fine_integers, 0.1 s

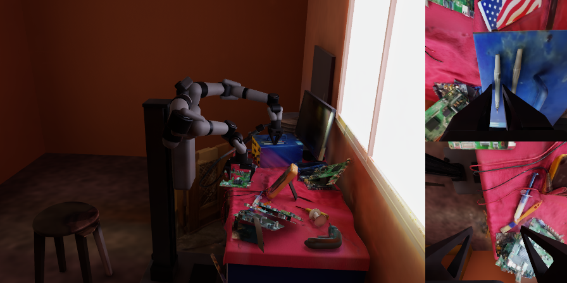R 330 -181 125, -3 0 -100, 100 -1 -3, 89. L 492 257 148, 0 0 -100, -27 96 -1, 19. Base. Camera 420 -1749 876, -13 93 -34, 99 14 0
32954,-18103,12465,-22128,-21997,362,8869,49215,25709,14821,-4359,31102,-78,1857,0,0,0

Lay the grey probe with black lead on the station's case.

33482,-18562,12302,-21898,-22286,722,8405,49097,25745,15069,-4211,31147,-15,2477,0,0,2
